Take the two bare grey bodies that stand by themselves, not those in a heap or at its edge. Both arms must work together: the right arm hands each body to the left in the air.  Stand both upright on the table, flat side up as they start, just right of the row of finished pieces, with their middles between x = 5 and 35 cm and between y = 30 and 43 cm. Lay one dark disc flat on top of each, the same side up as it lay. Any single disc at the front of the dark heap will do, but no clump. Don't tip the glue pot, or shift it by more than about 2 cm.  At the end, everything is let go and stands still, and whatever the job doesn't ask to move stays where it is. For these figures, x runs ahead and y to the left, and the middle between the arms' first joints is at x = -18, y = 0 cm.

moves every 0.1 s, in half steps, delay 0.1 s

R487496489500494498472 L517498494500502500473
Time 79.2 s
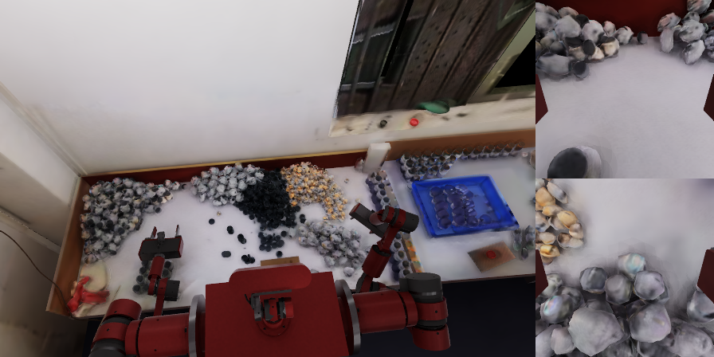C558 R590817386496596529579521442092e584808317 L379818383491538592600501509092e393810238

R472494477498488498472 L533500491500504498473
R448490456494468495491 L564500481504510496492
R426486438491448491500 L592498470506516497500
R415488429489434489500 L609498463506522497500
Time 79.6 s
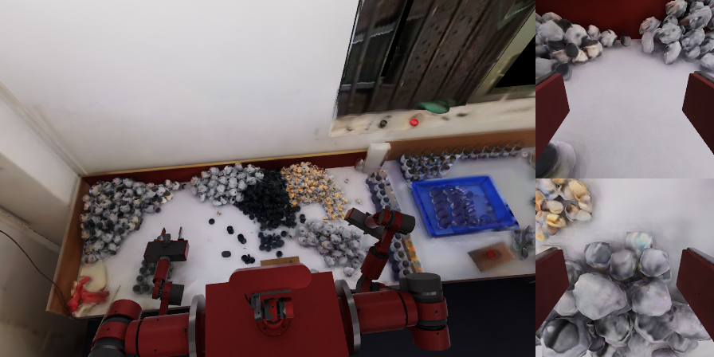C558 R582815380495596527589517457066e584808316 L389816380496535594600501504066e396809234

R413490428489424489500 L615496462509528495500
R415496431489422487500 L617496460509530495500
R418502435489424487500 L617498460509532495500
R417504433489420487500 L619498460511534495500
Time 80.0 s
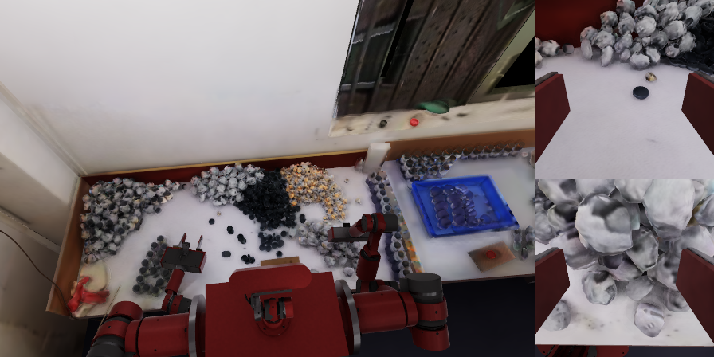C558 R564813364492599515599506512065e583808317 L414814371517528595599499483066e395806224

R415504431489420487500 L617498460511534495500
R413510428489428487500 L617496460511534495500
R413516428489434489500 L617496460511534495500
R437530445493452493500 L615496460509530495500
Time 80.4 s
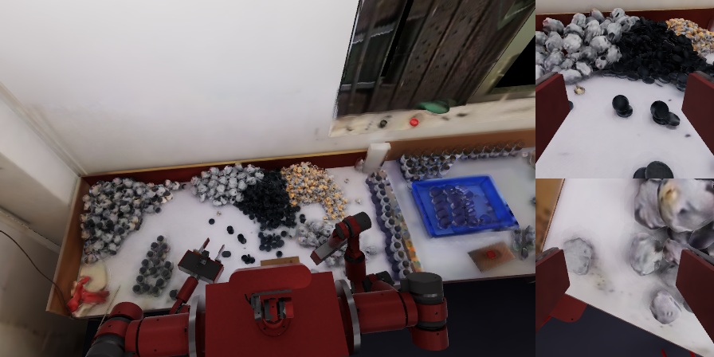C558 R546815350497600504577500563065e579808318 L439812363541518589591499459066e387804221

R462544460496470496500 L615496462508528497500
R483546474498486496500 L606496465506524497500
R496544485 L600496466506520497500
R501524494 L573498476504514498500
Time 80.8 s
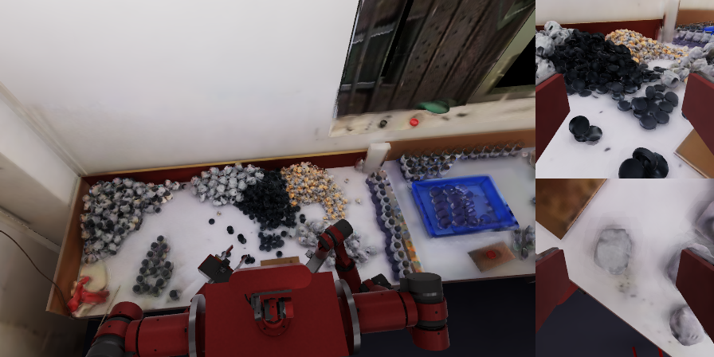C558 R538823342500600501563499578065e577810312 L463811354558512580581500441066e384805223

R500506496 L548500485500508498500
L523502494
L506504501
L500504502
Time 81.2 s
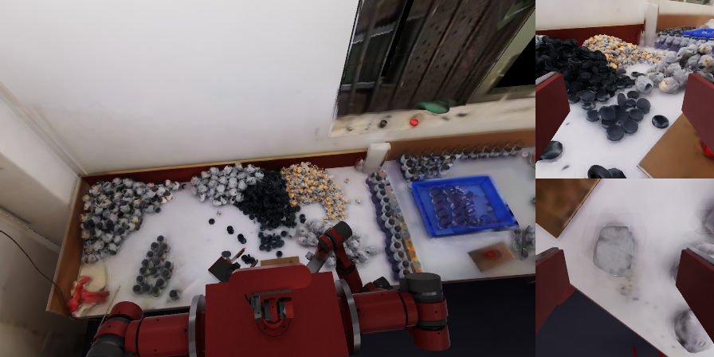C558 R539825341500600501563499578065e579810309 L472810350563510577578500437066e386806224

L502504502
L502504502
L500504502
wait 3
R499520494
R498538486
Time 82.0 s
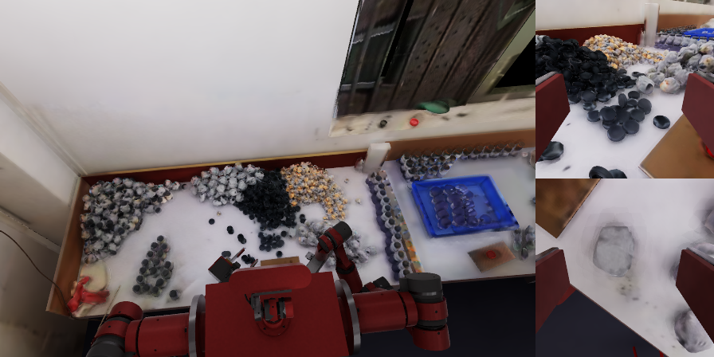C558 R538826341500600501563499578065e579811308 L472810351563510577578500437066e386806225

R499554486
R501564492
R503550494
R502532496
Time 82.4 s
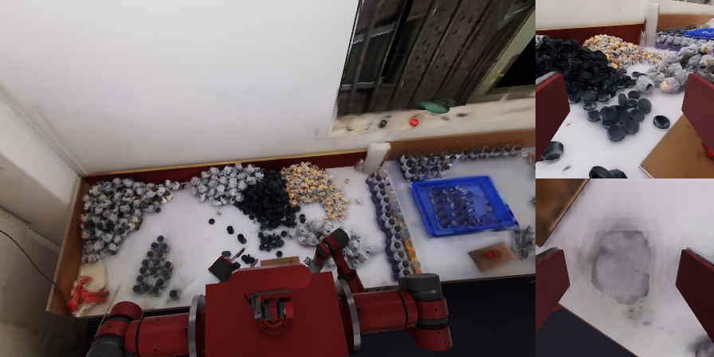C558 R538837339500600501563499578065e584813300 L472810351563510577578500437066e386806225

R502514500500500500460
R502504500498500500460
R500502500500500500460
R500500500500500500461
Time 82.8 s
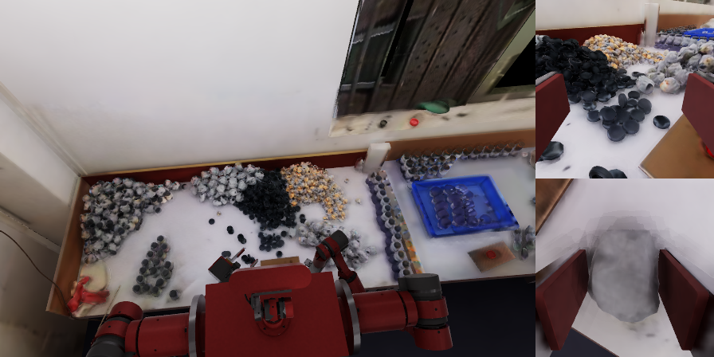C558 R538840339500600501563499578041e586813298 L472810351563510577578500437066e386806225

R500500502500500500461
R500500500500500500461
hold
R500482500
R500462500
R496430502
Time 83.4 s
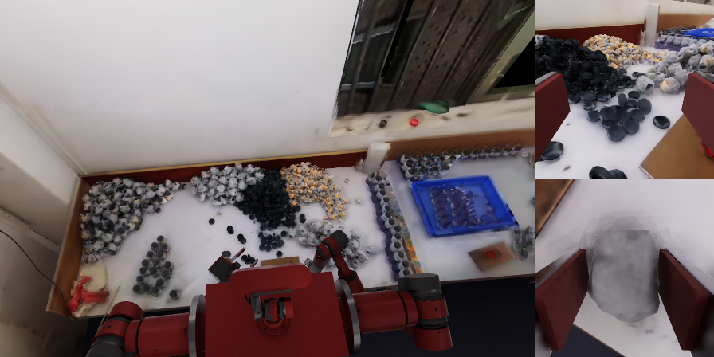C558 R538838339500600500563499578041e584813300 L472810351563510577578500437066e386806225

R492410503
R470418513
R454438519
R425460528
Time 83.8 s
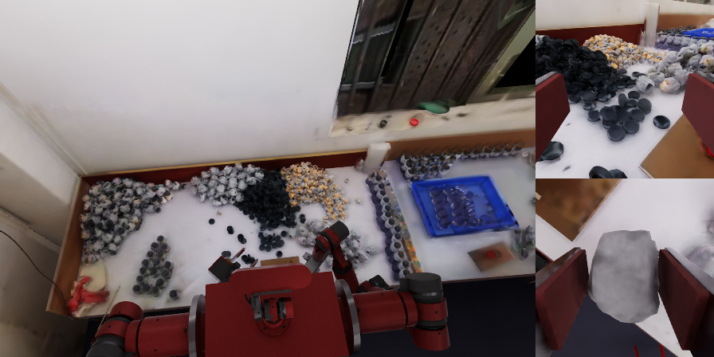C558 R534821340500600501563500578040e573809311 L472810351563510577578500437066e386806225

R399476538
R385482542
R381484544
R381484544
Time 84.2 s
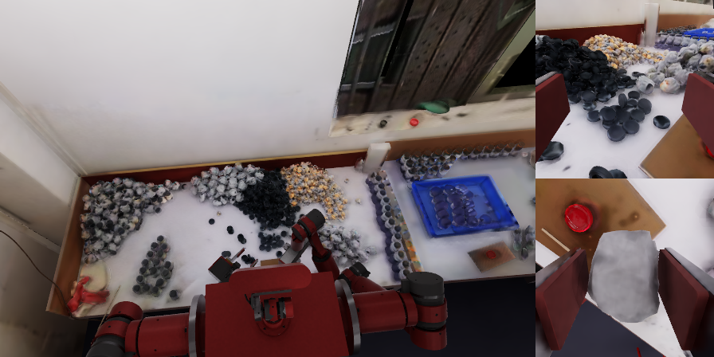C558 R514816348500600500563500578040e556801320 L472810351563510577578500437066e386806225

R379482543
R385484538
R391484539
R421488528
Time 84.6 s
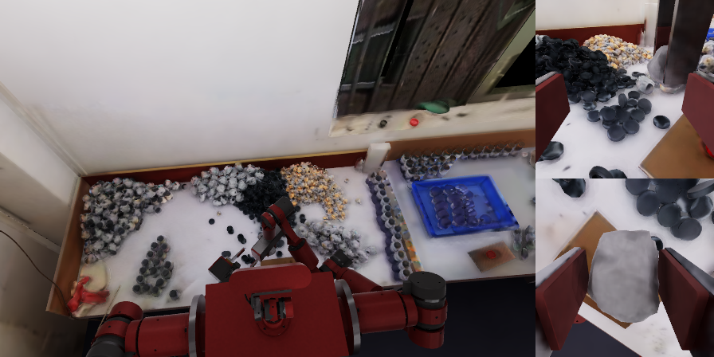C558 R489814357500600500563500578040e540790324 L472810351563510577578500437066e386806225

R448492519
R475496509
R496498502
hold
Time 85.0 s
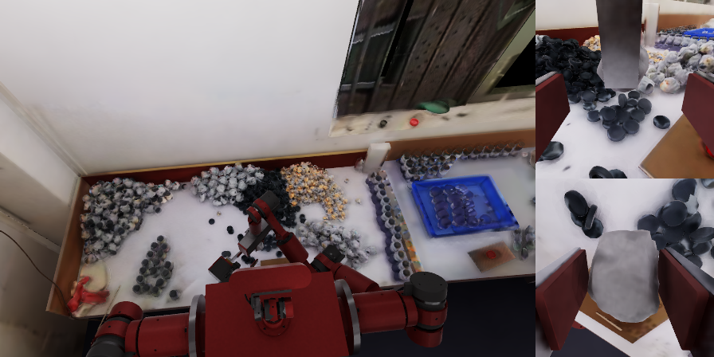C558 R480812361500600500563500578040e533783327 L472810351563510577578500437066e387806225

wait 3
L512502517
L523502533
L535498550
L544500561
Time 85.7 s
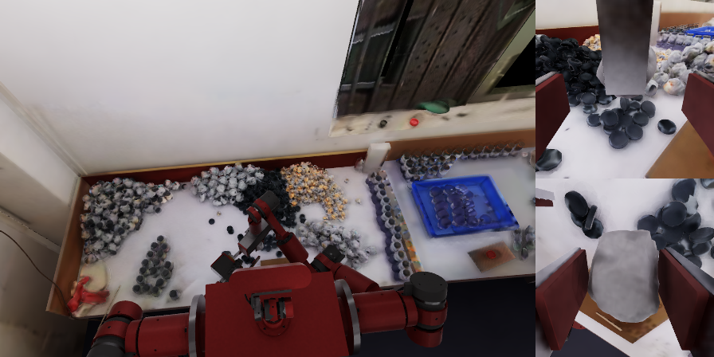C558 R479812361500600500563500578040e533783327 L475811356563510577578501437066e389808229

L533498546
L521496528
L511498513502500500460
L504500502500500500460
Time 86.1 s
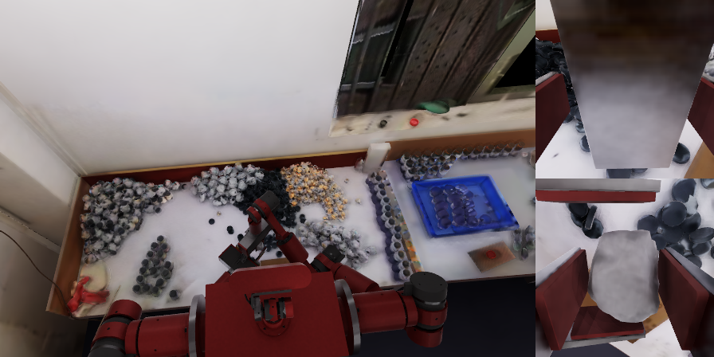C558 R479812361500600500563500578040e533783327 L481811364563510577578501437056e395811238

L500500500500500500460
L500500500500500500460
L500500500500500500460
hold
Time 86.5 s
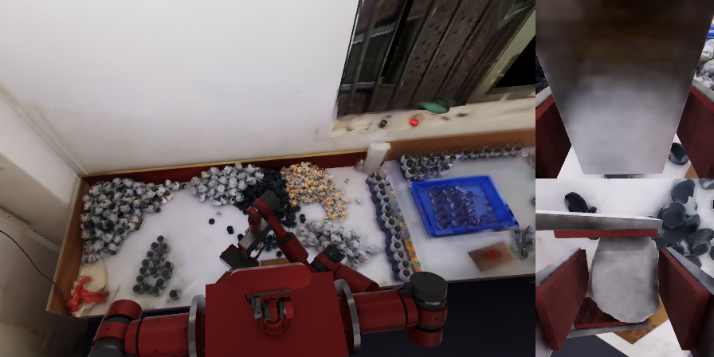C558 R479812361500600501563500578040e533783327 L482812364563510577578501437046e396811238

R500500500500500500515
R500498500500500500515
R500498500500500500510
hold
R500480500
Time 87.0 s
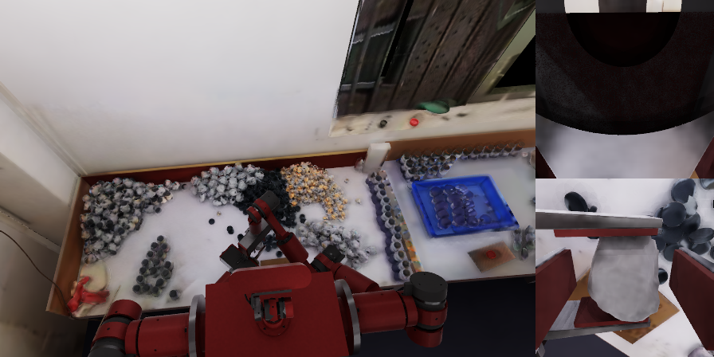C558 R479812361500600500563500578057e533783327 L482812364563510577578501437046e396811238

R500460500
R508454499 L496514502
R517458496 L492528503
R543486491500504500508 L458526516500496500490
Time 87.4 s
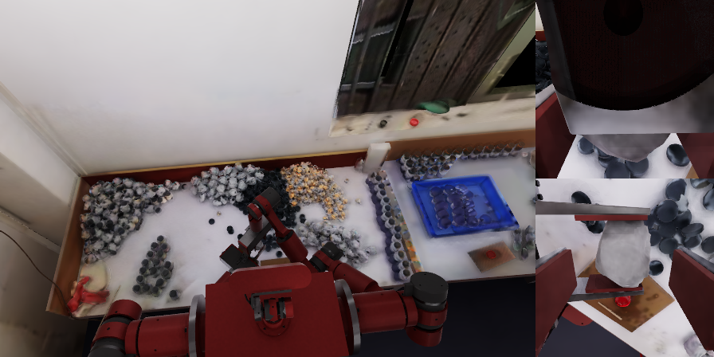C558 R481805360500600500563500578056e533782328 L481813364563509577578501437046e395811238

R566512485500510500508 L429520529
R593534478500522500500 L401514540498482502490
R607540473500532500500 L384508546498470502490
R614546470500540500500 L379506545498462500490
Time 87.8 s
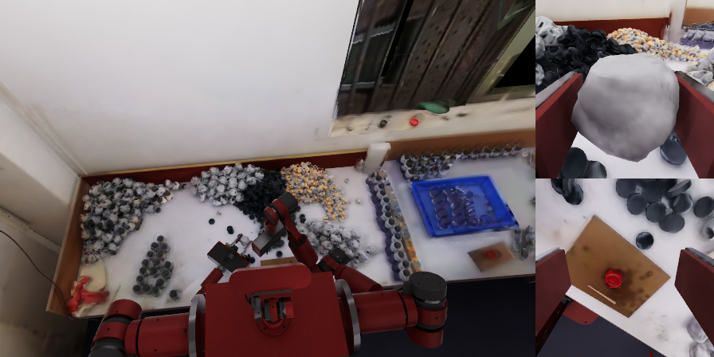C558 R496807357499600501572500570064e541790325 L464817371555510583583501445046e392811238

R614546470500544500500 L380506546498458500490
R616544470498546500500 L379508545496454502490
R618542470498548500500 L380506546496452502490
R620532473500550498500 L380506546498454500490
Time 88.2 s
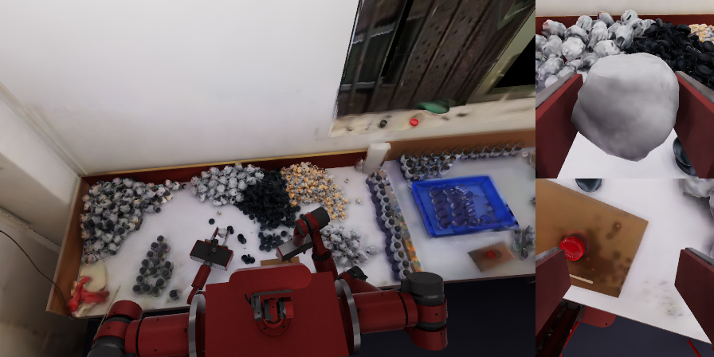C558 R521816351499600501591500542064e557802315 L438818381525513596597500474046e411808233

R625520475500552498500 L379506545498456500490
R625514477500548500500 L387510542498462500490
R625512479500544500500e557520454 L397514541498468500490
R625510477498542500500e555518456 L420536532498480500490
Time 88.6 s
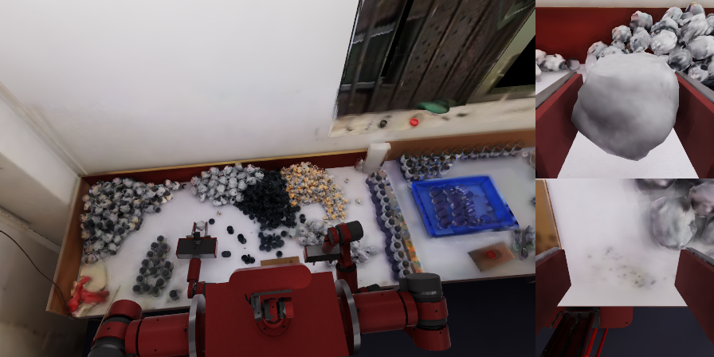C558 R548821346500600502600500506064e571809305 L412821390495515599600500505046e432804239

R623510475498538500500 L447554523500490500490
R596516482500526500500 L471566511
R572522486500518498500 L489570505
R539530492500508498500 L496550502
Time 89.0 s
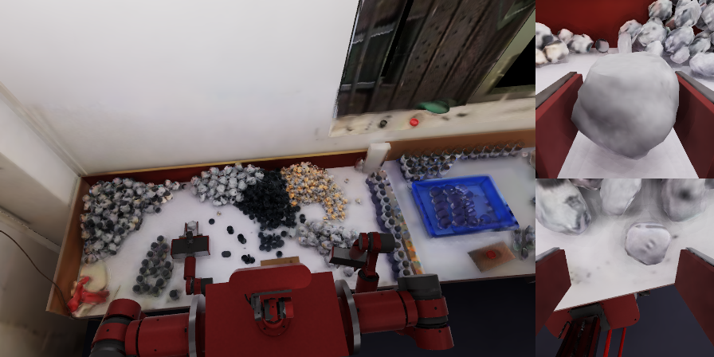C558 R571823341500600500598500482064e582812296 L402833394488515598599502512046e435805247

R514536498 L498530502
R504522498e491500471 L500514500
R500506498e489500489
hold
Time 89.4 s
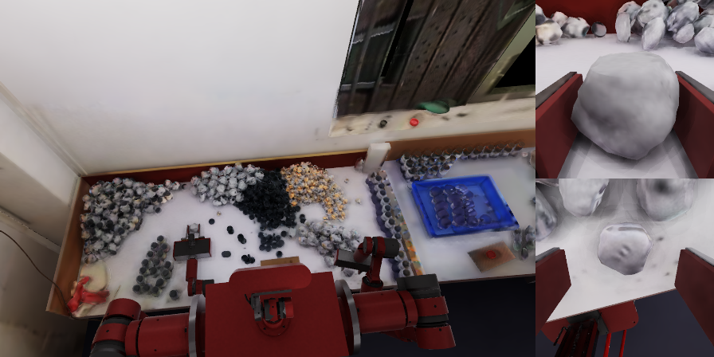C558 R574829340501600500598499480064e584813289 L402839394488515598599501512046e435805249

hold
hold
R500514500 L500500500500500500520
R500530500 L500500500500500500521
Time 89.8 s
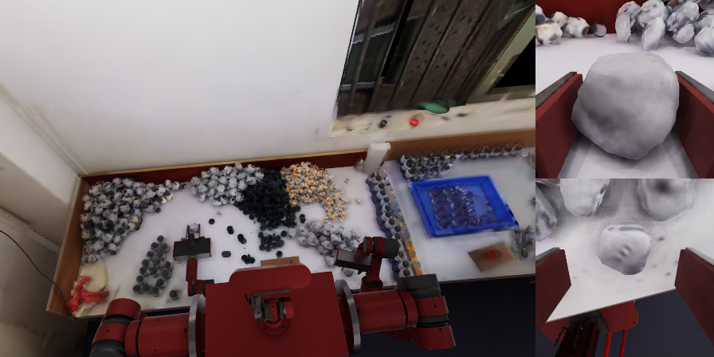C558 R574829340501600501598499480064e584813288 L402839394488515598599501512049e435805249

R502542498 L500500500500500500512
R502548498
R500536496
R500524496
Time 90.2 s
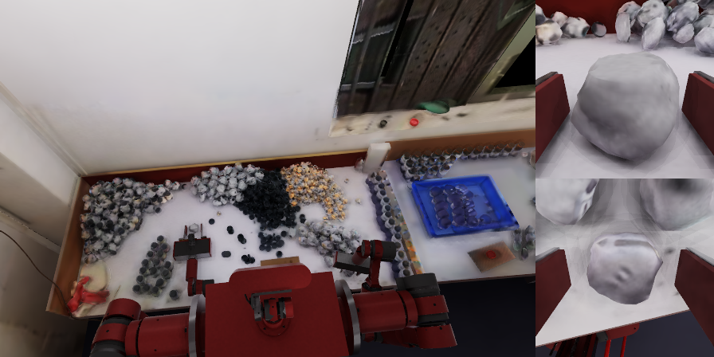C558 R575837341501600501598499480064e584813281 L402839394488515598599501512066e435805249

R500512500500500500460
R500504500500500500460
R500500500500500500460
R500500500500500500460
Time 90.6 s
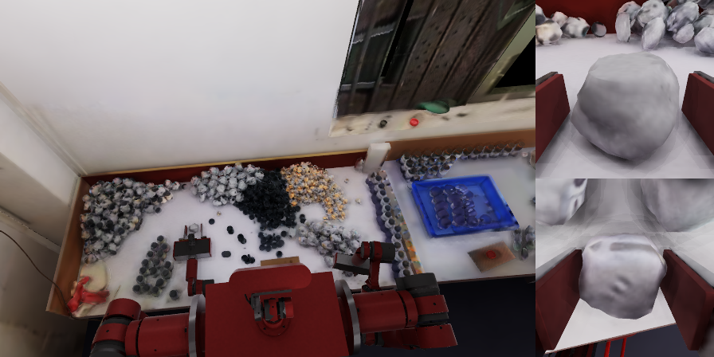C558 R575840340501600501598499479045e584813278 L402839394488515598599501512066e435805249

R500500500500500500460
hold
R500480500 L501486490
R498458500 L502470480
R494428503500498500490 L508454463
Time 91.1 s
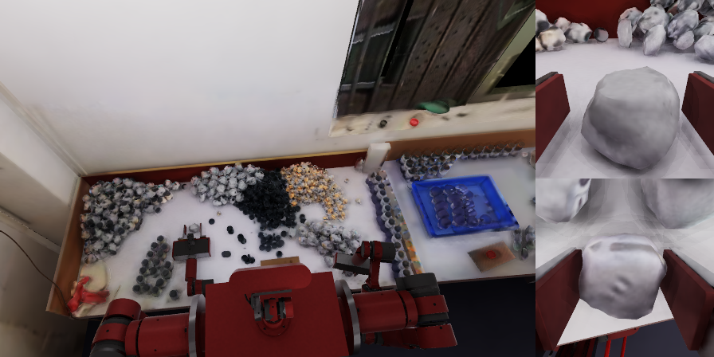C558 R575837340501600501598500479045e584813282 L402836393488515598599501512066e434805247

R492406503500494500490 L511438449500504500500
R467422511502486500490 L534450447500512498500
R446442516502480500490 L554464449500518500500
R413466523500470502490 L580476448500526500500
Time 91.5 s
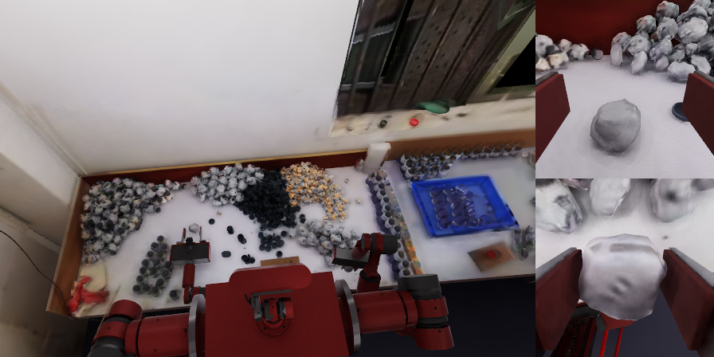C558 R570821341501600501599500487045e581812299 L407825384493514599600500507066e430803235

R387484526500460500490 L600480446502534500500
R374490527502452500490e419478526 L606482445502540500500
R370492528500446502490e417474521 L612482446502544498500
R366492528500444500490 L611480443502546498500
